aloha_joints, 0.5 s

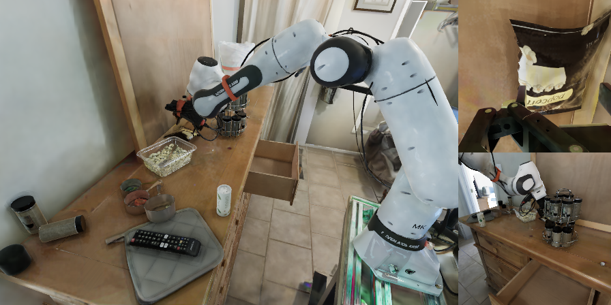R joints -9 41 2 -85 -11 152 81, 818 -114 65, 43 -12 -90, 89 21 40, 78. Camera 238 597 515, 38 -76 -54, -88 -48 5
[-0.152, 0.721, 0.027, -1.485, -0.197, 2.651, 1.418, 0.89]

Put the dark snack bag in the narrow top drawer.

[-0.145, 0.827, 0.018, -1.376, -0.189, 2.648, 1.442, 0.89]
